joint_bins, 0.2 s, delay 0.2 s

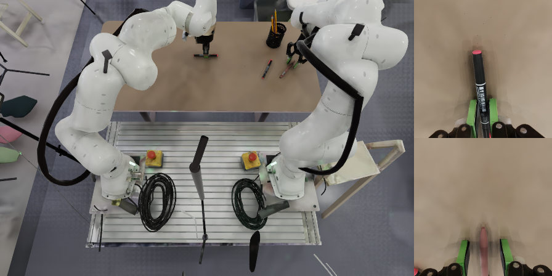R joints 0 20 -11 -113 13 120 22, 541 -478 13, -20 16 -96, -63 -77 0, 34. L joints -40 41 7 -79 -4 120 -122, 598 -14 15, 0 0 -100, 100 -1 0, 10. Camera -254 -18 960, 36 0 -93, 0 -100 0

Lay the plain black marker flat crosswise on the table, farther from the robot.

129 128 128 129 126 126 130 0 128 128 128 128 128 128 128 113
